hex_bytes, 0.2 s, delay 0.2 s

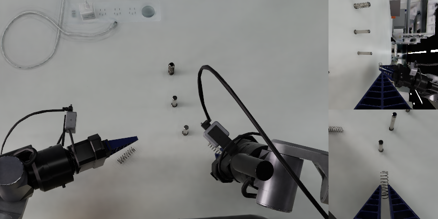R 134 1044 207, -32 88 35, 69 -3 72, 16. L -71 993 229, 88 21 43, 20 -98 6, 0. Camera 1125, 0 96 29, 100 0 0

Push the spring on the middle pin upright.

9DB6FB83478E8F98FEE0A8247BC92A800800800FFF
